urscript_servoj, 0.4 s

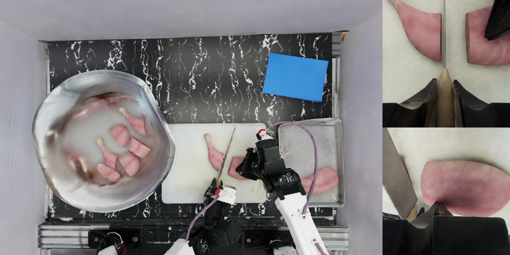R joints 13 100 67 -49 -16 33, 291 -171 57, 7 29 -95, -29 -91 -30, 0. L joints -71 113 67 -3 -43 -35, 238 -92 49, 80 -24 -55, -30 -95 -1, 20. Camera 455 0 852, -2 1 -100, 0 -100 -1
servoj([0.2314, 1.7534, 1.1699, -0.8493, -0.2814, 0.5752]) # right
rq_move(255) # right
servoj([-1.2435, 1.9636, 1.1705, -0.0588, -0.7467, -0.6036]) # left
rq_move(197) # left

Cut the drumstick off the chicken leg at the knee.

servoj([0.2323, 1.7688, 1.1578, -0.8234, -0.2659, 0.5615]) # right
servoj([-1.2459, 1.9567, 1.1761, -0.0645, -0.7444, -0.5977]) # left
rq_move(255) # left
